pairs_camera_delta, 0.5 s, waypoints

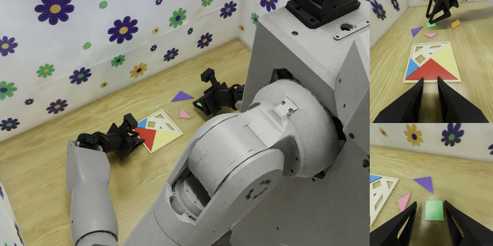R 56 -83 1333, -63 -4 78, 65 -58 49, 59. L -149 50 1257, 64 -9 76, 59 70 -40, 30. Camera 1068, 0 -58 -81

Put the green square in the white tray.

R: position x=+8 y=+0 z=+2 rotation rx=-0.5 ry=+1.2 rz=+0.5 grip=+1 | L: position x=+0 y=+2 z=+1 rotation rx=-0.5 ry=-0.1 rz=-0.3 grip=+1
